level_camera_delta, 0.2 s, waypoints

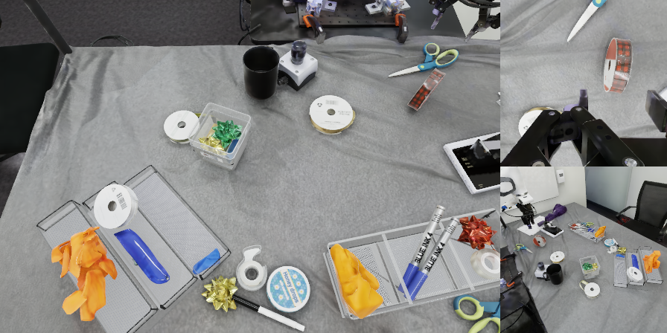R 379 429 515, 1 100 3, 81 1 -58, 61. Camera 634, -2 89 46, 100 2 0

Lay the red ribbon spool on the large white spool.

R521578490496513501499
